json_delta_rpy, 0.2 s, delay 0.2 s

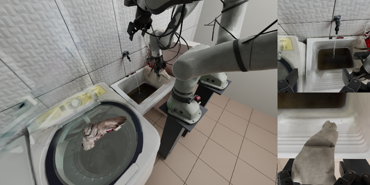R 301 36 129, -34 -2 -94, 6 -100 0, 82. L 346 273 489, 48 -3 -88, -2 -100 2, 88. Camera -183 706 700, 55 -45 -70, -66 -75 -4

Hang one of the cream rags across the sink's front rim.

{"right": {"position": {"x": 0.2, "y": 1.0, "z": -1.2}, "grip": 0.47}}
